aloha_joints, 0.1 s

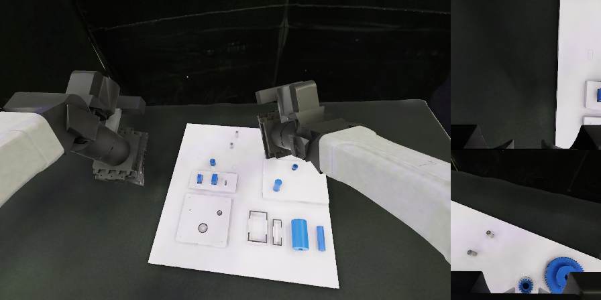R joints 11 118 85 -13 0 0, 509 -148 46, 68 14 -72, 20 -98 0, 30. L joints -9 118 102 -56 0 0, 425 179 86, 31 -5 -95, -17 -99 0, 35. Camera 182 -21 533, 57 -1 -82, -7 -100 -4
[-0.161, 2.057, 1.785, -0.979, 0.005, 0.004, 0.47, 0.197, 2.059, 1.477, -0.223, -0.004, -0.005, 0.40]

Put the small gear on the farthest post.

[-0.161, 2.057, 1.785, -0.979, 0.005, 0.004, 0.47, 0.201, 2.104, 1.509, -0.219, 0.000, 0.001, 0.40]
